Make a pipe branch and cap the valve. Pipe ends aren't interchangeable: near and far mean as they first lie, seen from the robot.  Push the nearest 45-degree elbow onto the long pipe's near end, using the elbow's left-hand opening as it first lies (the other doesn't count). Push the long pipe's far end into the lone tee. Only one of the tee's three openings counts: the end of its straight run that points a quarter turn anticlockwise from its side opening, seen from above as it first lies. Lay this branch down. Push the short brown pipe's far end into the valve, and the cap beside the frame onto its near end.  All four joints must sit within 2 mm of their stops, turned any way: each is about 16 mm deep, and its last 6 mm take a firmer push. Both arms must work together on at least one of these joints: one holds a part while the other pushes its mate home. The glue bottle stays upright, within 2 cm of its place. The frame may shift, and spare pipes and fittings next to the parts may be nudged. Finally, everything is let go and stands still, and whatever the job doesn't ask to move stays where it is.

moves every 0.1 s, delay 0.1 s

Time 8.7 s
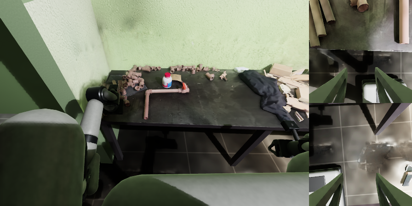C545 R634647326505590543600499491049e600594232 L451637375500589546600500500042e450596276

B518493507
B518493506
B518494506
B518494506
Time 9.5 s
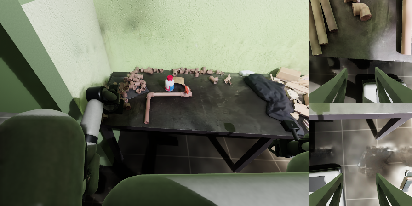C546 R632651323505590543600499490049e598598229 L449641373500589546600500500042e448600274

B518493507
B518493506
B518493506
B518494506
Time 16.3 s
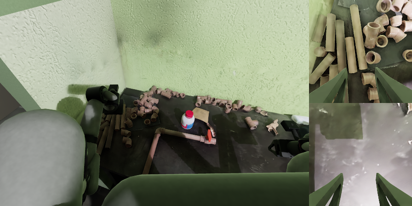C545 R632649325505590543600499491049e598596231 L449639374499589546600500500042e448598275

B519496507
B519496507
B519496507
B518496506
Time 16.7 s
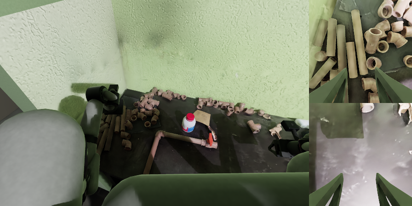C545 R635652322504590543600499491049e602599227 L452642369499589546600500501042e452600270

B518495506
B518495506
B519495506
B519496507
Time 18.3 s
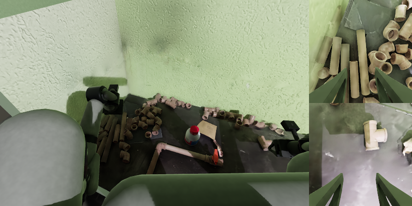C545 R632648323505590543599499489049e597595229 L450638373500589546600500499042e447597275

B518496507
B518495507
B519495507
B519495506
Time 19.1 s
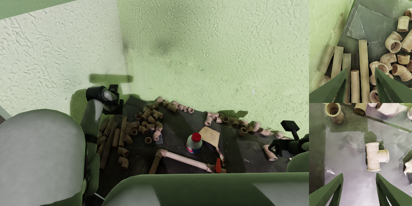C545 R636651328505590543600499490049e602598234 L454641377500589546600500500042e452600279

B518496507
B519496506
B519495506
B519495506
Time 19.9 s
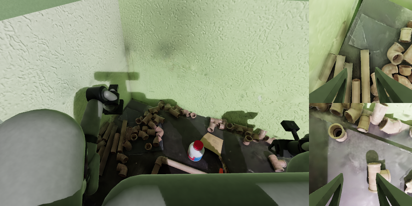C546 R632651323505590543600499490049e598597228 L449640372500589546600500500042e448599273

hold
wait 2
R506506490492499501500 L502513501497500500500
R511512480484498501500 L505527501493500500500
R510508485488499500500 L505520500494500500500
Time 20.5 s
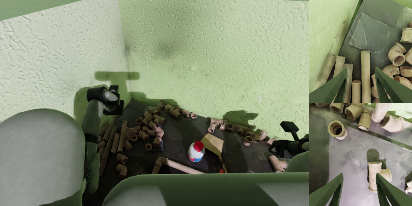C546 R633654318503595533600500491049e600595229 L449647371499591541600501500042e448599275

R509503490491499500500 L506512503496500500500
R509506487489499501500 L506512506497500500500e513498511
R511507486488499500500 L506518503496500500500e515498510
R507502493493499499500 L508510501497500498500
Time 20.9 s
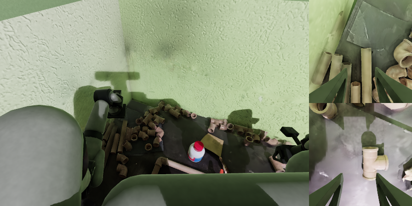C546 R636657313501598519600500492049e606590232 L451653372499593536600501500042e451597278

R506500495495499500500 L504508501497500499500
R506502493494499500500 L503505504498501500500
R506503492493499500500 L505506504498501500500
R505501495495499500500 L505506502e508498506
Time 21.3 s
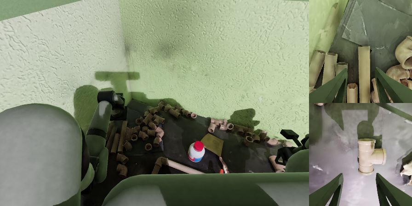C546 R638659310500599512600501493049e609587234 L451657372499595532600501500042e453597280

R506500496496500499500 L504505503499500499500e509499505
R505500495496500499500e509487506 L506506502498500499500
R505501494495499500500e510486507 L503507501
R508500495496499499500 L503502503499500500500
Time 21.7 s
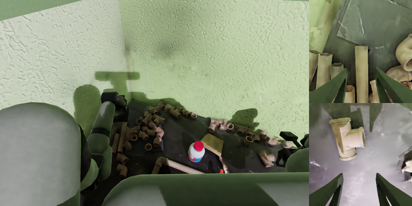C546 R639660308500600505600501494049e611584237 L453661372499596529600501500042e455596282

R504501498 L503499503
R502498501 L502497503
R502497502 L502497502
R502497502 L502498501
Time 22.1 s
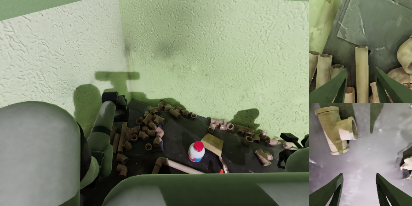C546 R639661307499600503600501494049e612583237 L453661372499596529600501500042e455596283

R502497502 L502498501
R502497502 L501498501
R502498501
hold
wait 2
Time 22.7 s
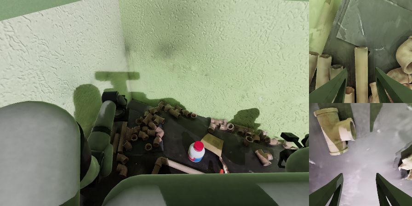C546 R640661307500600503600500494049e613583238 L453661372499596529600501500042e455596283

hold
R492499506500496500500
R486499511500492500500
R486498513500491500500
R493496509501495499500
R495496508501496499500
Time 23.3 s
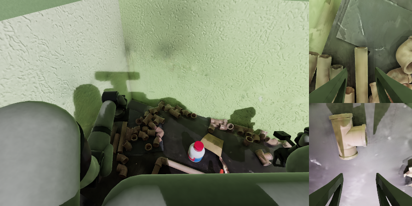C546 R635661310499600502600501503049e614581240 L453661372499596529600501500042e455596283

R493498506500496500500
R493498507500496499500
R494497507501496499500
R494497507501496500500e505490505
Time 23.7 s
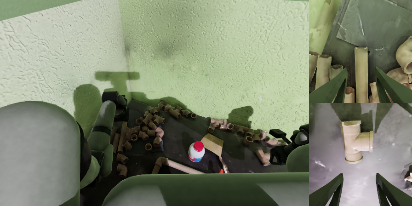C546 R633661312499600502600501508049e614580241 L453661372499596529600501500042e455596283

R495498505500496500500e506489506
R496497505500497499500
R499497504
R499498502
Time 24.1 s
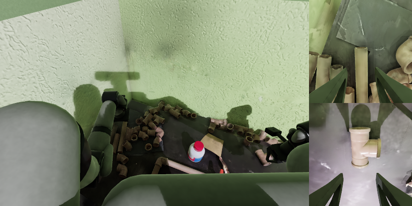C546 R630661314498600503599501513049e615578242 L453661372499596529600501500042e455596283

hold
hold
hold
R501507500 L500507500496500500500
R500515500 L500514501493500500500
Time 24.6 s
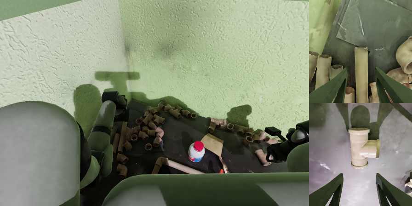C546 R631661315500600503599500514049e615579243 L453663372499597526600501500042e456595284

R499519500 L501514502495500500500
R500516500 L503510504
R500507503 L502505503
R500506503 L501507500
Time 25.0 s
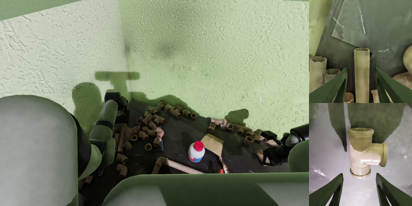C546 R630668314499600502599500513049e614580244 L453668372499598522600501500042e457591289

R500508503 L501508501499500500500
R499510500 L501508501
R499505500 L502503502
R500503502 L500501503
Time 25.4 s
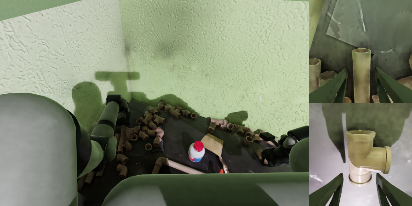C546 R630671314499600502599500513049e613581245 L453672372499598520600500501042e458589291

R501504502 L500504501
R500507501 L500506500
R499507500 L500506500
R499505501 L500503501
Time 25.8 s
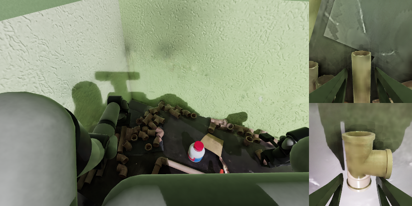C546 R630674314500600502599500513049e613582246 L453674372499598520600501500042e459589292

R499502502500500500460 L500500502500500500460
R500500502500500500460 L500498502500500500460
R499499502501500500466 L499497502500500500474
R499499501501500500467 L499498501500500500476
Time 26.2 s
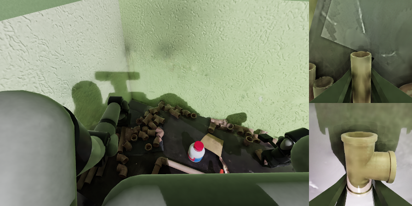C546 R630675314500600502599500513034e612582247 L453675372499598520600501500025e459588293

R499500500500500500468 L499498501501500500476
R500500499500500500468 L500498501501500500476
hold
L499501498
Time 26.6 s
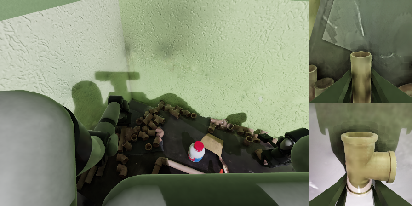C546 R630675314500600502599500514034e612582247 L454674373500598521600501500025e459587293

L499501498
hold
hold
hold
hold
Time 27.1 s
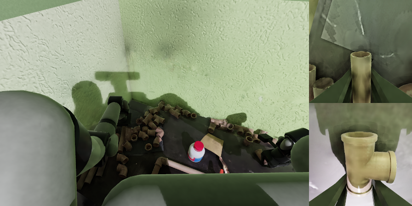C546 R630675314500600502599500514033e613582246 L454675373500598520600500500025e459588292

hold
R500486500 L493486500
R500474500 L486473500
R501466501505500501490 L482464500502500501490
R502466500510500501490 L486462500504500502490
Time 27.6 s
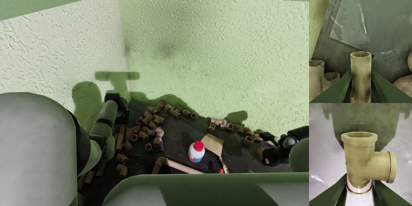C546 R631666317499600508599500513033e613581241 L450665374500597523600500500025e456590289

R496472494512499502490 L494465497505500501490
R490479492514498504490 L497467495506501500490
R478486499513495503490 L501474496504505499490
R470489507511492500490 L503480496502507499490
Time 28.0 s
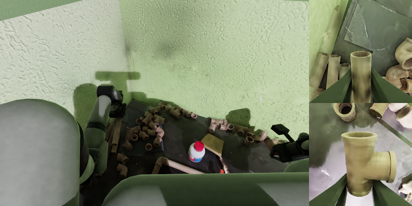C546 R630654317499596528599496516033e612582230 L450652374502595531600499497025e451593283

R464493515508489497490 L507490496500509498490
R471494518507490494490 L510493499499511498490
R471495520506490494490 L508497498498511498490
R469493521506490494490 L505493501499510498490
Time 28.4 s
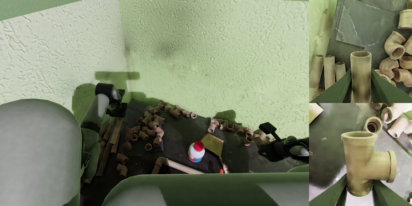C546 R616654322499593536595490530033e610584226 L455650372510595528598495482025e445591282

R470491524507489494490 L505493502499510498490
R470491524506489494490 L507495501499510498490e483476507
R472491523506489493490 L507495500499510498490e484476508
R471490524507489493490 L503494501499510500490
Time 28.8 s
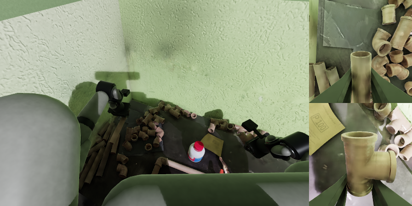C546 R605654328500591542589481540033e611584230 L460650371517595525595491469025e440585284

R471490524507489493490 L504494502499510499490
R471490524506489493490 L506494502499510499490
R471489526507489493490 L505494501499510499490
R472487526507489494490 L505494501499510499490
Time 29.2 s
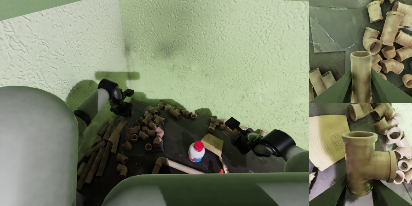C546 R590654336501587549579469553033e612583238 L464650371524595519588487454025e437578287

R472488526507489494490 L505494501499510498490
R472488527508489493490 L506495501499510498490
R472489526507490494490 L505495501499510499490
R473489526507490494490 L506495501499510499490
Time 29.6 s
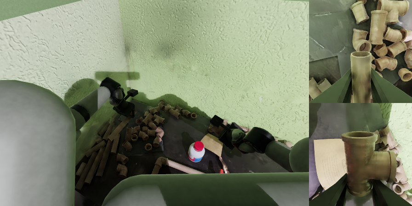C546 R579653342500583555567459562033e612583246 L468649370530594514581483444025e436573289

R471489526507490494490 L506494502499510499490
R469490525507490495490 L506494502499510498490
R468490525506490495490e491499526 L508494502499510498490
R468490525506489495490e491498527 L509495501499510498490
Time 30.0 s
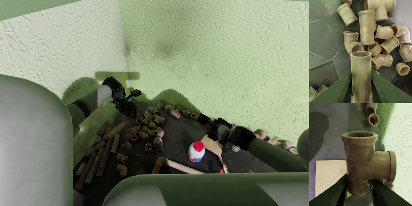C546 R567652350498579562554449567033e608584253 L471649370534594507571479433025e436569291

R470488526507489494490 L511495501499511498490
R470488526507490494490 L513495501499511498490
R467491523506489495490 L513494501499511498490
R466492522505489495490 L512494501499511497490
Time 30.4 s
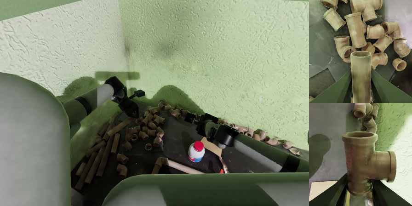C546 R553650359494573568537438569033e603585263 L475649369538592499558475423025e438566294

R468491523505490495490 L512495501499511497490
R466490524506489495490 L512496501498511498490
R466491523506489495490 L513495500498510498490
R466492522505489494490 L514494501499511498490
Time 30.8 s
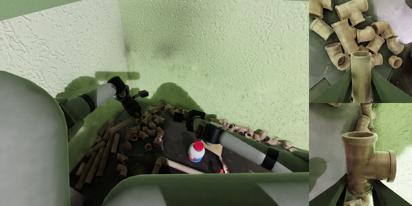C546 R541650366490568572522431569033e597587271 L479649368541591490545470416025e441564296

R466492522505489494490 L513495501499511498490
R465490523506489495490 L511496500499511498490
R467491521506490495490 L512496500499510498490
R469493517504491495490 L511495500499509498490
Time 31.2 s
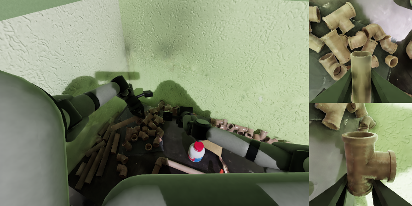C546 R528649374484564576506424565033e590587278 L484648368542589483531468411025e445564298

R473493513503493496490 L510495500499508498490
R479492512503494497490 L507496501499506499490
R482495506502497499490 L504496502500503500490
R486497501 L503496502
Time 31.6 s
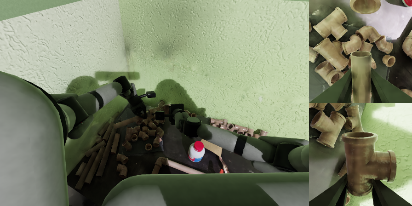C546 R520648378481561577498422562033e584587282 L486649367542588478523466409025e447564300

R486498498 L501495502
R491498499500500499490 L501496502
R493499499 L500495502
R493499499 L500495503
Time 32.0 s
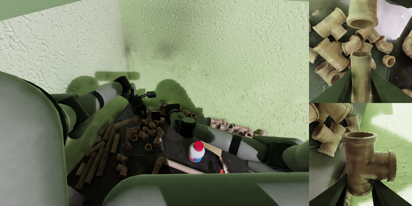C546 R515648377480561577498422562033e582588283 L486648367542588478523466409025e447564300

R493499500 L501496502
R493500499
R496500499
R498499499
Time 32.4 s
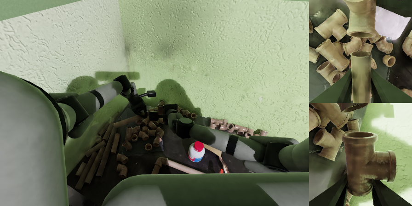C546 R513648377480561577498421562033e580588284 L486648368542588478523466409025e447563300

hold
hold
R496500499500499499490
R492501498
R489501498499498500490
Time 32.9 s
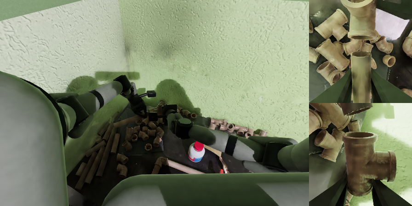C546 R512648376480561577497421562033e579589284 L486648368542588478523466409025e447563300

R488500498
R491500498
R491500498
R494495502504500500490
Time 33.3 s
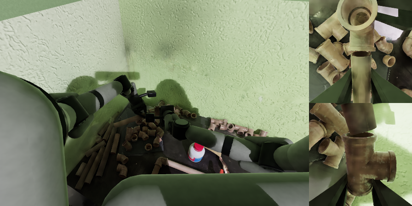C546 R508649376479561576496421562033e577589284 L486648368542588478523466409025e447563300

R496490506509501501490
R496489505512498497490
R494490503512494493490
R494489504512493491490
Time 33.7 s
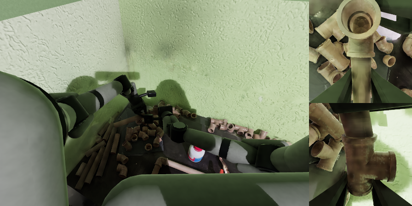C546 R507647377479551583491414550033e576590284 L486648368542588478523466409025e447563300

R494489504513493492490
R493491503512493492490
R494493503510493492490
R495495502506495495490
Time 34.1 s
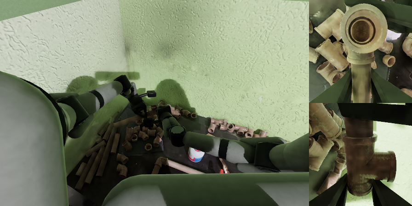C546 R505644378477541588478409536033e575590285 L486648368542588478523466409025e447563300

R498497501502498499490
R499497500
R499498500
R500498501
R500498501
R499497501
R500497501
R500497501
R500498500
hold
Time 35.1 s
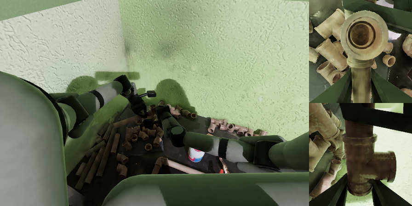C546 R505644378475538589475409532033e574589286 L486648368542588478523466409025e447563300

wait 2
R496500498
R493502496
R489502495
R487502495
R488501495 L501498500
R491501495 L503498500
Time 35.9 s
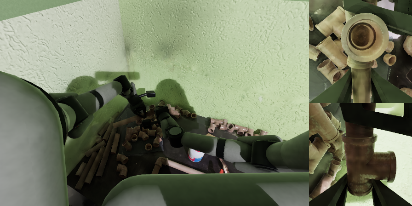C546 R503644378476538589474409531033e573589286 L485648368541589478524467409025e447563300

R492501495 L504498500
R493501495 L504498500
R493501495 L504498500
R494502495 L504498500
